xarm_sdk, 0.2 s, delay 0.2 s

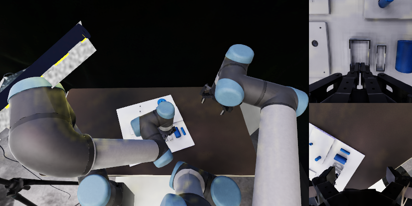R 329 -238 309, -1 3 -100, -65 -76 -1, 85. L 294 -31 58, 0 -1 -100, 32 -95 1, 3. Camera -87 9 934, 57 2 -82, 1 -100 -1
right.set_servo_cartesian([329.3, -237.9, 308.9, -179.4, 1.6, -40.4])
right.set_gripper_position(849)
left.set_servo_cartesian([293.5, -30.8, 57.8, 179.6, 0.1, 18.7])
left.set_gripper_position(32)

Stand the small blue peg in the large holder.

right.set_servo_cartesian([329.2, -237.9, 308.8, -179.4, 1.6, -40.4])
left.set_servo_cartesian([293.4, -30.6, 46.0, 179.8, 0.1, 18.7])
left.set_gripper_position(0)
